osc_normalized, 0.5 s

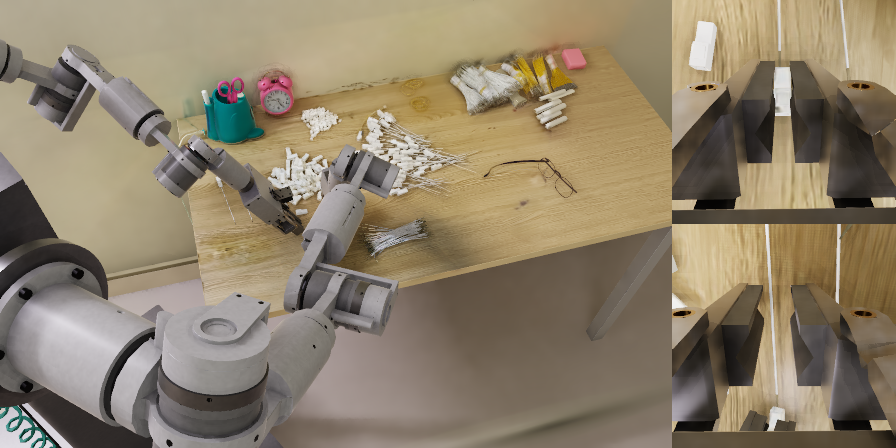R 560 -6 22, 20 30 -93, -35 -87 -35, 14. L 483 32 22, 43 -17 -89, -38 -92 0, 7. Camera -33 -652 1188, 40 43 -81, 73 -68 0

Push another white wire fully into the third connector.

[-0.002, -0.006, -0.019, 0.000, 0.000, 0.000, 1.00, 0.001, -0.001, -0.002, 0.000, 0.000, 0.000, 1.00]
